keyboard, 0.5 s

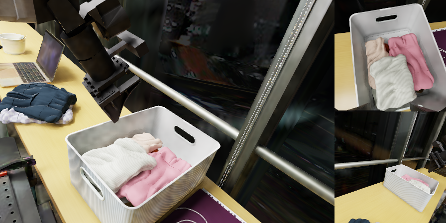R -87 277 448, 48 81 33, 58 -1 -81, 70. Camera 551, 10 48 87, 98 -21 0

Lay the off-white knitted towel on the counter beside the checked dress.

> d12 r1 s11 e2 z4
